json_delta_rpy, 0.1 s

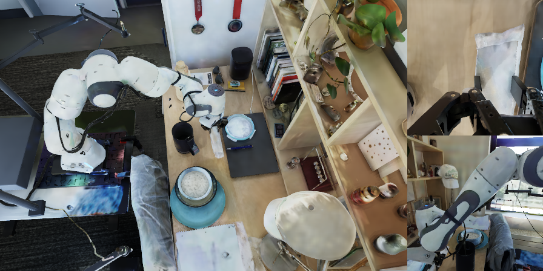R 641 85 56, 0 -1 -100, 100 8 0, 41. Camera 543 -564 1273, 3 46 -89, 100 -7 0

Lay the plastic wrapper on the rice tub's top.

{"arm": {"position": {"x": 2.5, "y": 2.5, "z": 4.9}, "rotation": {"roll": -0.2, "pitch": 0.1, "yaw": 6.9}, "grip": 0.01}}
